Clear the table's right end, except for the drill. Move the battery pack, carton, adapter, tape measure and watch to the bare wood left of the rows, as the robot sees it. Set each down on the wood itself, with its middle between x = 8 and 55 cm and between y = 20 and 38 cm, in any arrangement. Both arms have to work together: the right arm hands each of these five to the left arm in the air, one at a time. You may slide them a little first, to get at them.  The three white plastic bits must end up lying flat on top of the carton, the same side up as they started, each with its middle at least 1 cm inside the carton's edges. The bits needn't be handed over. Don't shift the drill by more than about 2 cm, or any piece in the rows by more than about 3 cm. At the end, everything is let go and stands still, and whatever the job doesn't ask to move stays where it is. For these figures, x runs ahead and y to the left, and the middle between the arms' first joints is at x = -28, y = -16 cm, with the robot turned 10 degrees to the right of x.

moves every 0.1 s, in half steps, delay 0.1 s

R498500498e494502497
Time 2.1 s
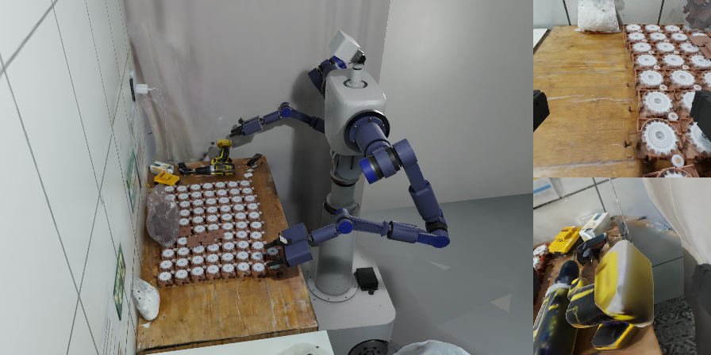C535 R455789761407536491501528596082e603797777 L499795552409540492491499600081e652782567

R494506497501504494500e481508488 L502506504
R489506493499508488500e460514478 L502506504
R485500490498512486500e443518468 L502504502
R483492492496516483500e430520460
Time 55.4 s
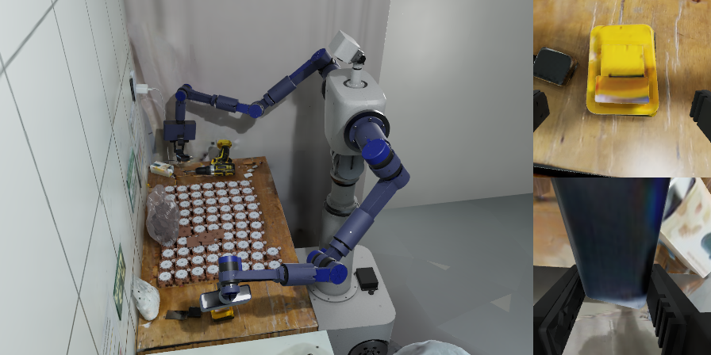C535 R392804742486599495406486470031e488749744 L463806509483582555596501528081e550768508

R520510426488510501490e521524478
R534514391482514500490e532536467
R551514363476518495490e539542458
R566508340471518493490e547544453
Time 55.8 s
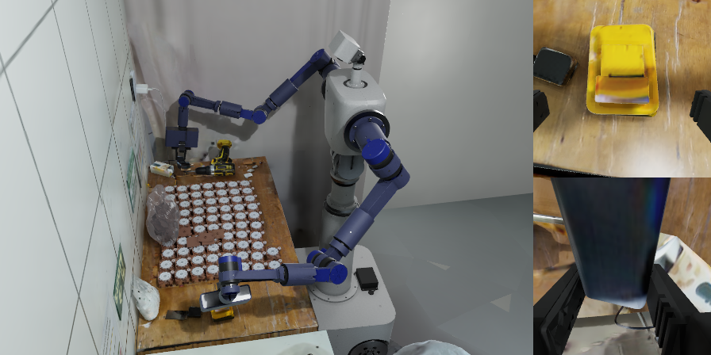C535 R398806724486598487403483481031e493755739 L463806509483582555596501528081e550768508

R582502324469518491490e556548450
R599492314465520488490e564548447
R611478313464518484490e568544447
R625466319462514480490e568536447
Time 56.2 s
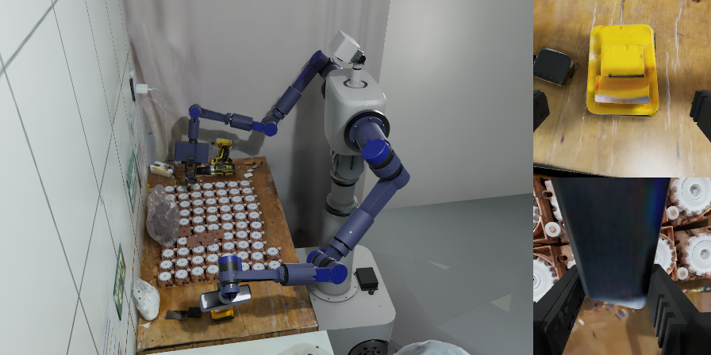C535 R417805686490593464401489501031e505764728 L463806509483582555596501528081e550768508

R629456337464512478490e568532451
R627446355466510476490e565526457
R616444380472506479490e556518464
R599448406476504481490e547514471
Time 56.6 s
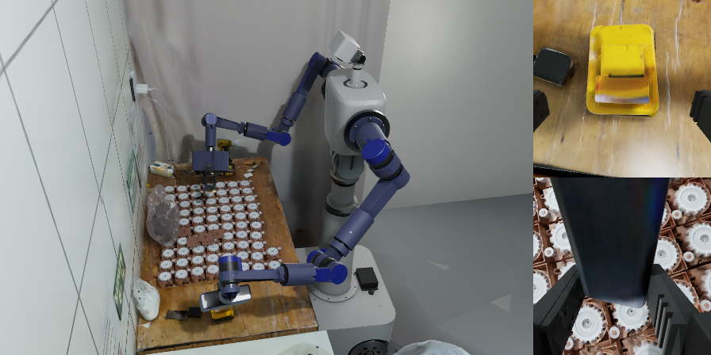C535 R443795652500582442401508511031e518771719 L463806509483582555596501528081e550768508

R576456434482502484490e535508478
R542474464491502491490e520502486
R515490488e509502495
R502498496
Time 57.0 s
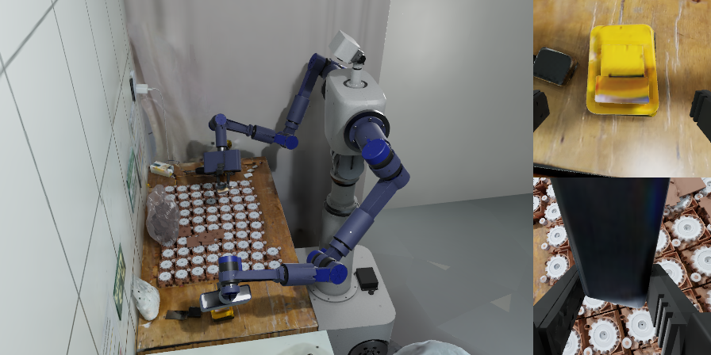C535 R456787640506575434402518512031e525773714 L463806509483582555596501528081e550768508

hold
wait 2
L488494521499508506500e493502507
L459480580496530522500e477506526
L430458659492556539500e458512552
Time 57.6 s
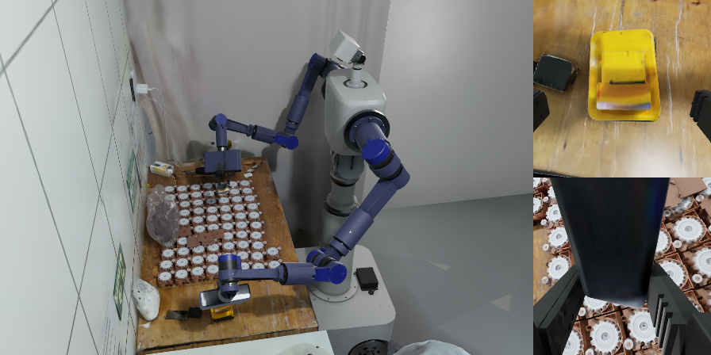C535 R457787640506574433402518512031e525773714 L461805514483581556597505522081e548768511

L420436731490578555500e444514574
L432414784491592567500e438514590
L466398808494596572500e439510598
L506390811498596572500e444506603
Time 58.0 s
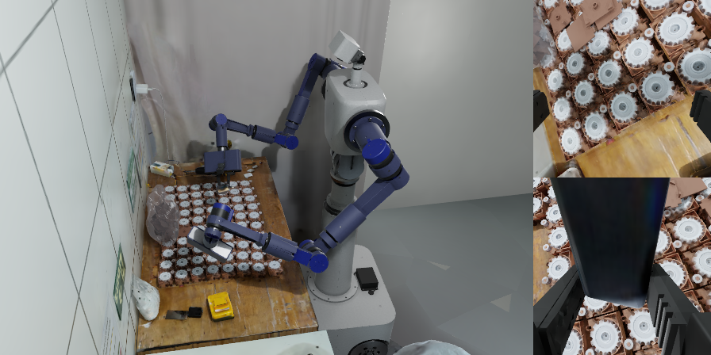C535 R457787640506574433402518512031e525773714 L447790565483578560581546463081e537771526

L540396776503586565500e455502594
L553414713504566551500e468500575
L540448627503540530500e481498546
L517480548501516512500e492498517
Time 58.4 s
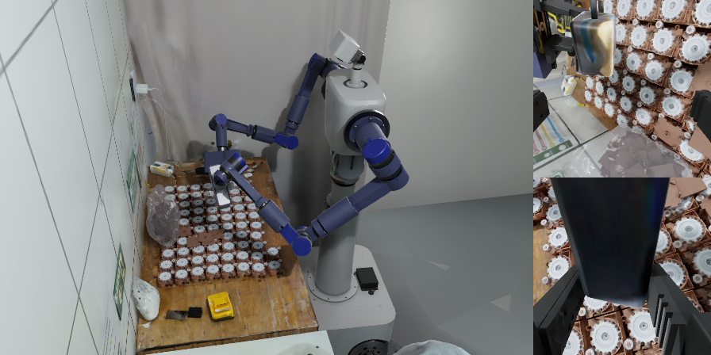C535 R457787640506574433402518512031e525773714 L454771617488571569524570432081e529771543

L503496508
hold
hold
hold
L495508506500498498474
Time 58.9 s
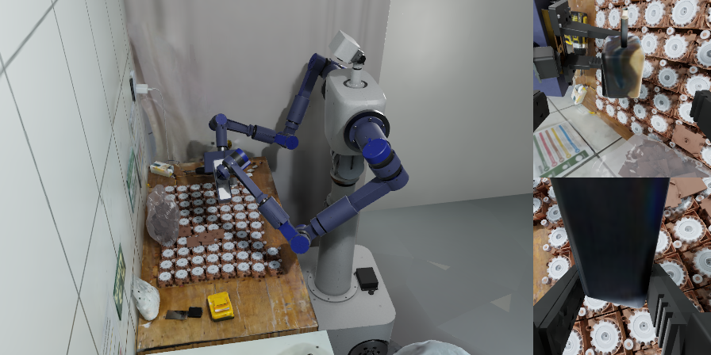C535 R457787640506574433402518512031e525773714 L456770621488571570519570432081e528771545

L493514513500496498474
L497510512500496498485
L499510510500498500495
L499514512
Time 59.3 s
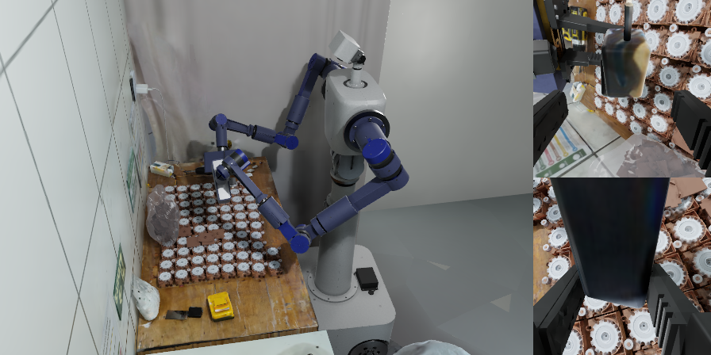C535 R457787640506574433402518512030e525773714 L454771622487571570521570432059e528772546

L498514514
L499512512
L499510510
L499510510
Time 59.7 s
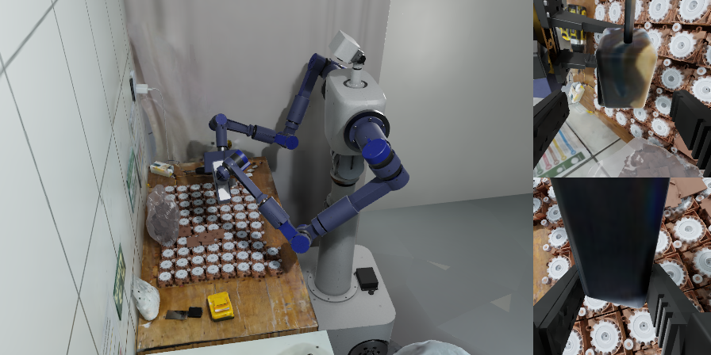C535 R457787640506574433402518512030e525773714 L454774624487571569521571432058e529773547

L499510510
L499508508
L499506508
L499506508
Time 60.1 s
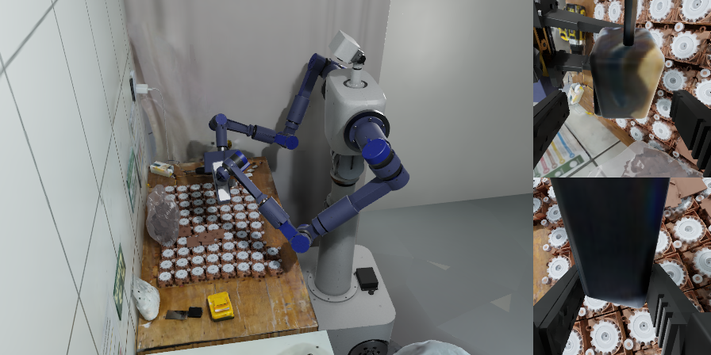C535 R457787640506574433402518512030e525773714 L454775626487571569521571432058e529773548

L499506506
L499506506
L499506506
L500504504
